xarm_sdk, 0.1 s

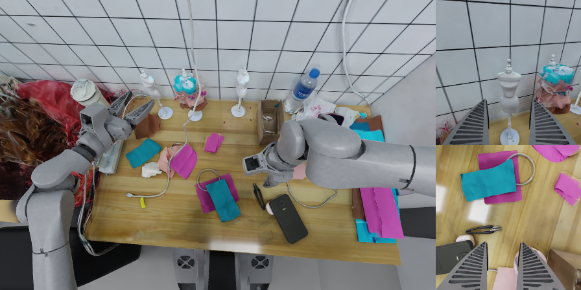R 281 -144 111, 0 5 -100, 98 20 1, 58. L 524 268 206, 87 -35 -34, -37 -93 0, 78. Base. Camera 141 -9 788, 34 3 -94, 0 -100 -3
right.set_servo_cartesian([281.2, -143.6, 110.8, 179.6, -2.6, 101.3])
right.set_gripper_position(413)
left.set_servo_cartesian([523.6, 268.4, 205.9, -179.9, -70.1, -22.1])
left.set_gripper_position(556)
base.move(0.0, 0.0, 0.0)

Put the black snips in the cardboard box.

right.set_servo_cartesian([256.1, -141.0, 84.2, 179.6, -1.7, 102.2])
right.set_gripper_position(632)
left.set_servo_cartesian([523.6, 268.4, 206.0, -179.5, -70.1, -22.4])
left.set_gripper_position(570)
base.move(-0.2, 0.0, 0.0)
